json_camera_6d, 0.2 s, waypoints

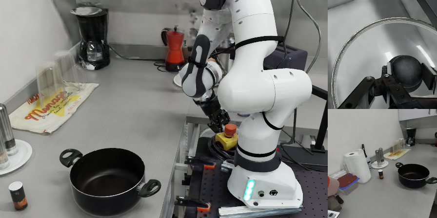R 270 106 1464, 54 83 12, -55 46 -70, 47. Camera 834, 0 -87 -50
{"arm": {"position": [0.270, 0.106, 1.464], "rotation": [0.633, -0.310, -0.709, -0.555, 0.457, -0.695], "gripper": 0.047}}

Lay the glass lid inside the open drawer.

{"arm": {"position": [0.273, 0.167, 1.512], "rotation": [0.681, -0.389, -0.621, -0.451, 0.445, -0.774], "gripper": 0.006}}
